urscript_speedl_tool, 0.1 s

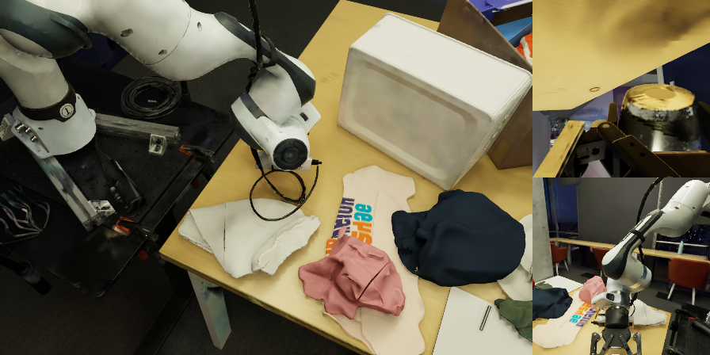R 34 729 788, -4 49 87, -100 -7 -1, 71. Camera 794, 0 79 61, 100 0 0

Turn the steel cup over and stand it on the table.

speedl(in_tool([0.068, -0.007, 0.047, 0.02, -0.06, -0.08]), a=5)
rq_move(162)
